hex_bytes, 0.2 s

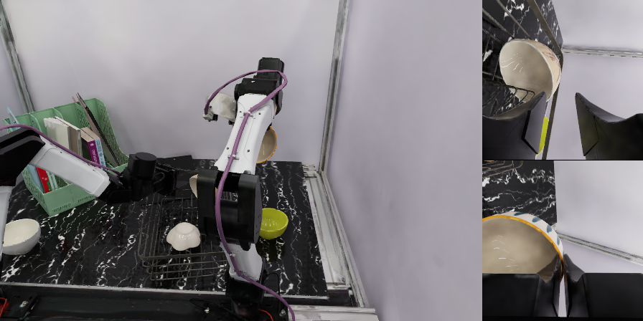R 36 356 856, -29 53 80, 6 -82 56, 5. L -177 570 929, 36 26 90, 20 -96 20, 39. Camera 732, 0 48 88, 100 0 0

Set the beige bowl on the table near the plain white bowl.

7FE8008008007FD800FFF7CF7FE88D7BF8AB7DB94D
